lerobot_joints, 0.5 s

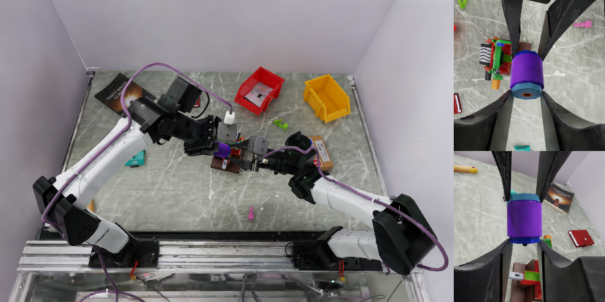R joints 37 71 31 39 -40 -25, 240 -3 222, 23 97 -1, 89 -20 41, 33. L joints -39 83 89 -60 27 53, 236 47 256, 11 -69 -72, -97 8 -23, 34. Camera -200 28 953, 52 -3 -85, 0 -100 3
{"right_j1.pos": 36.8, "right_j2.pos": 70.6, "right_j3.pos": 31.3, "right_j4.pos": 38.6, "right_j5.pos": -40.2, "right_j6.pos": -24.5, "right_grip.pos": 36, "left_j1.pos": -38.8, "left_j2.pos": 83.2, "left_j3.pos": 88.9, "left_j4.pos": -60.4, "left_j5.pos": 27.1, "left_j6.pos": 52.8, "left_grip.pos": 38}

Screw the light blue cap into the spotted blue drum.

{"right_j1.pos": 36.8, "right_j2.pos": 70.6, "right_j3.pos": 31.3, "right_j4.pos": 38.7, "right_j5.pos": -39.9, "right_j6.pos": -22.9, "right_grip.pos": 0, "left_j1.pos": -38.8, "left_j2.pos": 83.0, "left_j3.pos": 88.7, "left_j4.pos": -59.9, "left_j5.pos": 27.5, "left_j6.pos": 52.4, "left_grip.pos": 54}
